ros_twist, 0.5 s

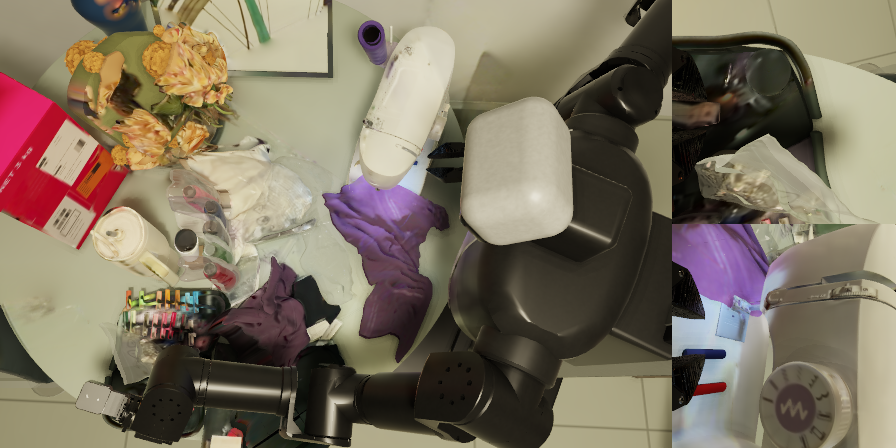R 200 -230 147, 85 23 -48, 27 -96 3, 27. L 527 481 78, 36 3 -93, 11 -99 1, 21. Camera 192 287 1258, 12 -26 -96, -90 -43 0

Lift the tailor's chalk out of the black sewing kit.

right_twist: {linear: {x: -0.031, y: 0.013, z: 0.027}, angular: {x: 0.00, y: -0.16, z: 0.17}}
right_gripper: {position: 0.028}
left_twist: {linear: {x: -0.019, y: -0.035, z: 0.041}, angular: {x: 0.01, y: -0.13, z: -0.12}}
left_gripper: {position: 0.008}
